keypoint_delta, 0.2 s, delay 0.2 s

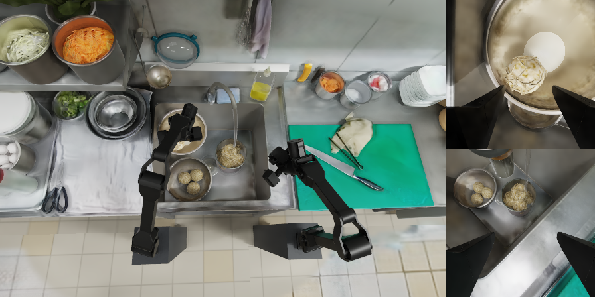R 259 1019 258, -34 89 31, 69 1 73, 86. L -148 1107 388, -23 97 11, 95 20 22, 66. Camera 1403, 5 95 30, 100 -5 0

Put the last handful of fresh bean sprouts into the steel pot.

R500500500497500497503500503 L487550503496500499505502501
